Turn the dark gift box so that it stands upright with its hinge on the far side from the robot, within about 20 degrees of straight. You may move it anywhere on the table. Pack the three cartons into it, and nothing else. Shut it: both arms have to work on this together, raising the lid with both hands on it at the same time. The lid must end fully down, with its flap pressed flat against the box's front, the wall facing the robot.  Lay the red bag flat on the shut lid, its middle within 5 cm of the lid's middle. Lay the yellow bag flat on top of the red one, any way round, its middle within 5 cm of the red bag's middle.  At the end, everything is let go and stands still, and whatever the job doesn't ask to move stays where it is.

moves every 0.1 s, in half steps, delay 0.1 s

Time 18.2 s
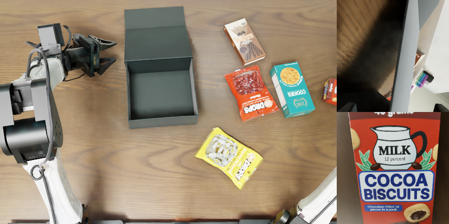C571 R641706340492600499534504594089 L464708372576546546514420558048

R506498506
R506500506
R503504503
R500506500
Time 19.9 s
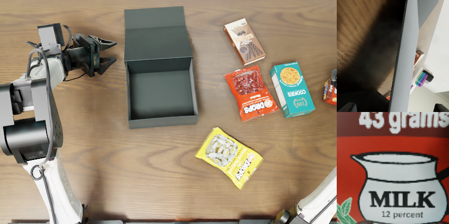C571 R640723339492600498533504594089 L464707372576546546513420558048

R495488507
R494486504
R494486504
R494486504
R494486504
R494486504
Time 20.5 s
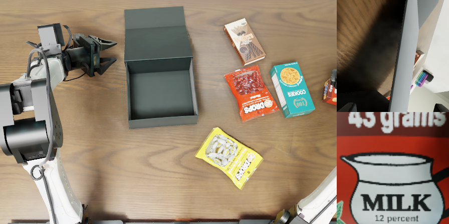C571 R640724340492600499533504594089 L464707372576546546513420558048

R495484502
R497484503
R497484503504500501460
R498486506504500499460
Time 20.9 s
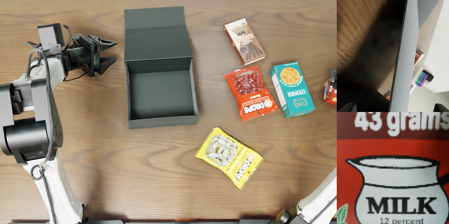C571 R640723339492600499533503594068 L464707372576546546513420558048

R499488504503500499460
R501490504503500499460
R501492504503500499460
R501496503502500501460
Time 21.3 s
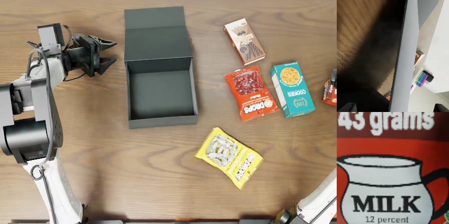C571 R640722339492600500533503594066 L464707372576546546514420558048

R502482507
R504470512
R501434515506500496490
R496410516508500495490
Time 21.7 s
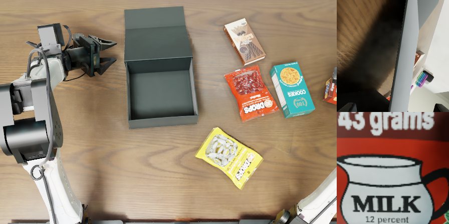C571 R640718340492600501533502595066 L464708372576546546514420558048

R481416506503500497490
R473426509503500497490
R476452508
R483474507
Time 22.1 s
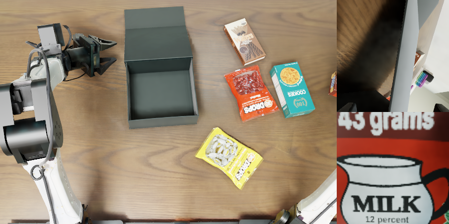C571 R636706340492600501532501595066 L464708372576546546514420558048

R494488506
R498492506
R498492506
R500492506
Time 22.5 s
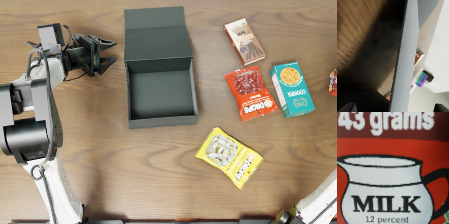C571 R636705339492600501532502595066 L464708372576546546514420558048

R498492506
R499492508
R498496506
hold
